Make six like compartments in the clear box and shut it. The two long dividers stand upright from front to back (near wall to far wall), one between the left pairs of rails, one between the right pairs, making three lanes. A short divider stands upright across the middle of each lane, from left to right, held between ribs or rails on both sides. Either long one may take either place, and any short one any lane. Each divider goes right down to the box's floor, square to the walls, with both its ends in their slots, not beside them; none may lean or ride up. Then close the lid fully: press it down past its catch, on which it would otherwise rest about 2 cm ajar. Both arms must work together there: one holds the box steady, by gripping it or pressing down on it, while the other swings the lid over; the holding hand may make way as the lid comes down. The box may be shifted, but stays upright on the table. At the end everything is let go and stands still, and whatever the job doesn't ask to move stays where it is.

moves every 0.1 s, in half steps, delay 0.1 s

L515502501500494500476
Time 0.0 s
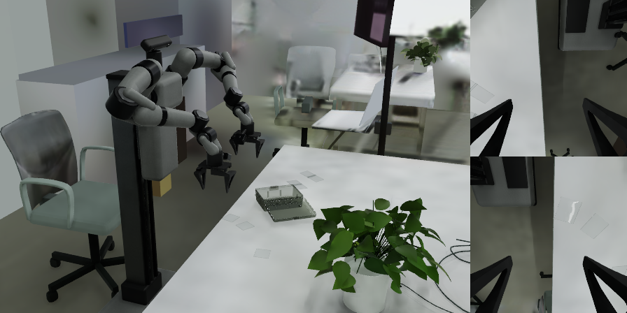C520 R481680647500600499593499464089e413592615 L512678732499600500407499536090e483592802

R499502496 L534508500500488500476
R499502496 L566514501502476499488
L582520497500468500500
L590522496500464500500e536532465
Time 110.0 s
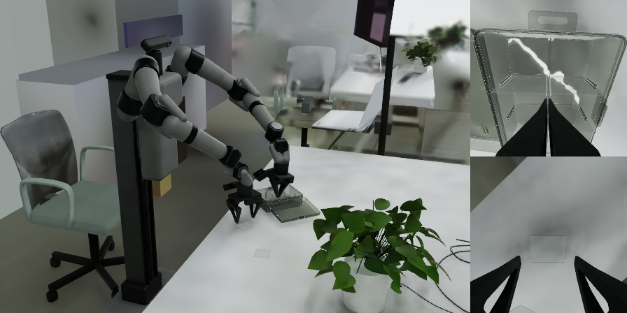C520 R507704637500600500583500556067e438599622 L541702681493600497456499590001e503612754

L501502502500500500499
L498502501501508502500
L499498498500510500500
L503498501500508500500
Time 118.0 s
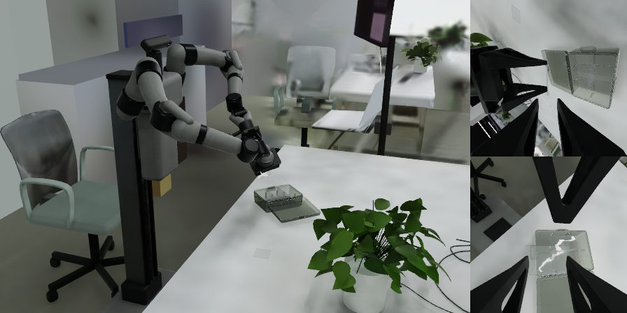C520 R524669669497569573592473529047e444605623 L522660676534571439494567574024e493588787

R500492506 L497506491
R501492504 L496500495
R500492504 L496500495
R500492504 L496500495
R501492504 L496500495
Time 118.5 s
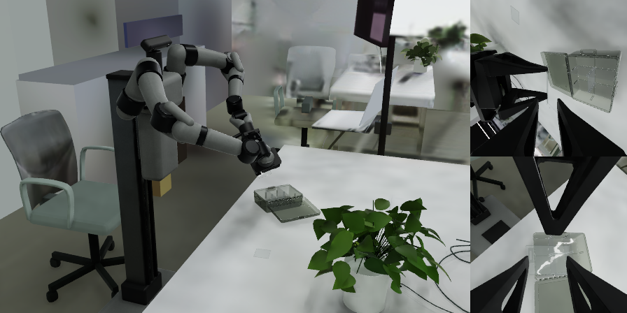C520 R524669669497568573592473529047e444605623 L522661676534571438494567574024e494590786

R499494503 L497500497
R501496502 L499502498
hold
hold
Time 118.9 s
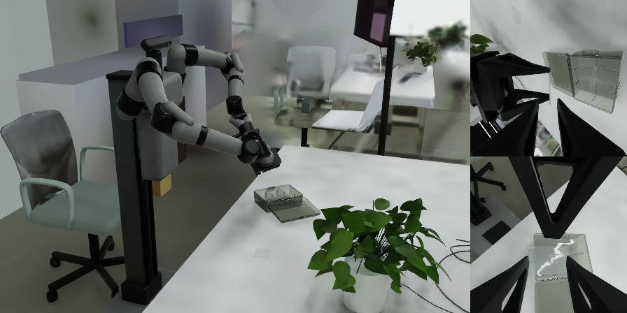C520 R524669669496568573592473530047e444605623 L522661675534570438495568574024e494590785

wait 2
L500504496
L501510491
L505520483
L509528478
L509526478
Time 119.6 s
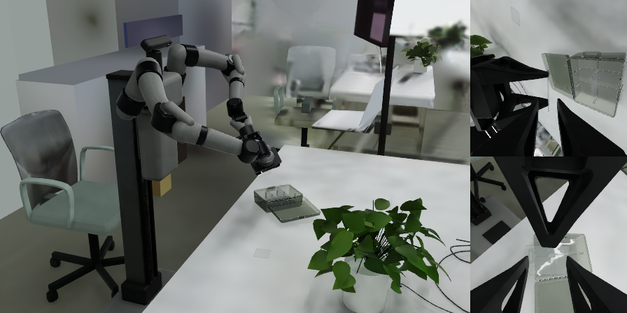C520 R524669669496568573592473530047e444605623 L522664673534571438495567574024e495592783

L507518478
L507508485
L505506490
L505502496
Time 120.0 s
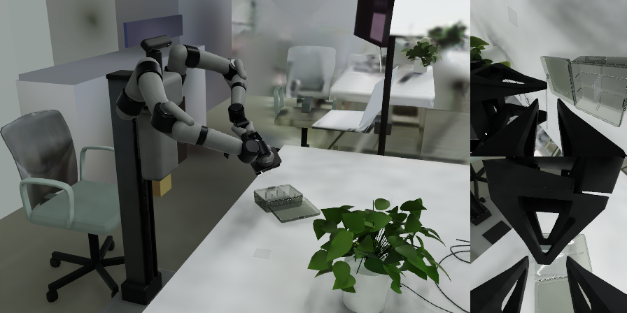C520 R524669669496568573592473530047e444605623 L523668670533571438495567574024e497596780

L504498499
L504496499
L504496499
L502496499
L502498499
L502498499500500500476
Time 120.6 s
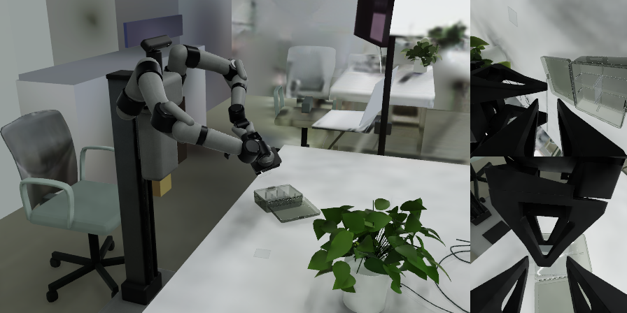C520 R524669669496568573592473530047e444605623 L524668670534571438495567574024e498596779

L502498499500500500476
L500500500500500500490
hold
hold
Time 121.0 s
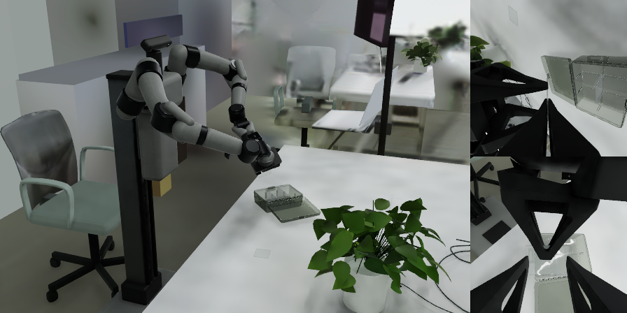C520 R524669669496568573592473530047e444605623 L524668670534571438495567574001e498596779

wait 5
R501500502500500500522
R500500500500500500522
R500500500500500500514
hold
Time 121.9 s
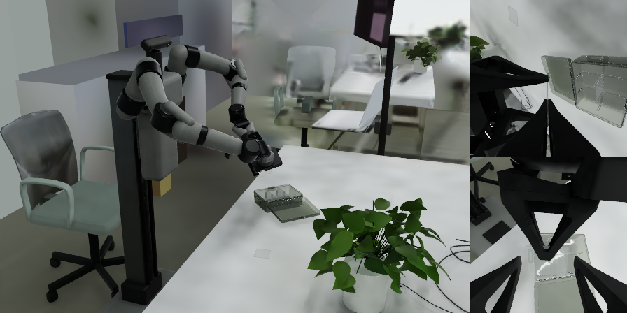C520 R524669669496568573591473530067e444605623 L524668670534571438495567574001e498596779

hold
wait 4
R501486485
R502472470
R503462439497512503500
